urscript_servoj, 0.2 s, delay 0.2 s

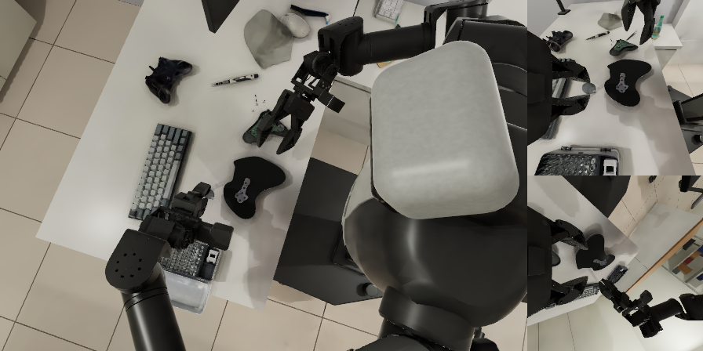R joints 13 -47 14 -108 17 -35 43, 302 -83 106, 19 87 -46, 72 19 67, 67. L joints -67 49 -84 -88 -31 -43 -43, 415 95 77, -1 -47 -88, -7 88 -47, 28. Camera 222 149 940, 8 -19 -98, -93 -38 0
servoj([0.2192, -0.8170, 0.2469, -1.8800, 0.2950, -0.6130, 0.7526]) # right
rq_move(71) # right
servoj([-1.1614, 0.8604, -1.4665, -1.5366, -0.5370, -0.7450, -0.7439]) # left
rq_move(177) # left

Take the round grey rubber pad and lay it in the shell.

servoj([0.1037, -0.7773, 0.3359, -1.7109, -0.0636, -0.6026, 0.9141]) # right
rq_move(116) # right
servoj([-1.0048, 0.9398, -1.3387, -1.5712, -0.6289, -0.8133, -0.4122]) # left
rq_move(194) # left
